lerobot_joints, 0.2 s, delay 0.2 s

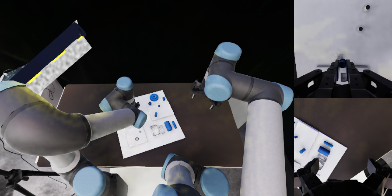R joints -203 -116 116 -88 -89 18, 329 -238 309, -1 3 -100, -65 -76 -1, 85. L joints -215 -84 132 -138 -90 -54, 411 129 60, 1 0 -100, 32 -95 0, 12. Camera -87 9 934, 57 2 -82, 1 -100 -1
{"right_j1.pos": -203.1, "right_j2.pos": -116.0, "right_j3.pos": 115.9, "right_j4.pos": -88.5, "right_j5.pos": -89.0, "right_j6.pos": 17.6, "right_grip.pos": 100, "left_j1.pos": -215.0, "left_j2.pos": -84.0, "left_j3.pos": 132.1, "left_j4.pos": -138.1, "left_j5.pos": -89.8, "left_j6.pos": -53.6, "left_grip.pos": 14}

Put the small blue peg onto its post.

{"right_j1.pos": -203.1, "right_j2.pos": -116.0, "right_j3.pos": 115.9, "right_j4.pos": -88.5, "right_j5.pos": -89.0, "right_j6.pos": 17.6, "right_grip.pos": 100, "left_j1.pos": -214.2, "left_j2.pos": -84.5, "left_j3.pos": 132.9, "left_j4.pos": -138.3, "left_j5.pos": -89.8, "left_j6.pos": -52.9, "left_grip.pos": 0}
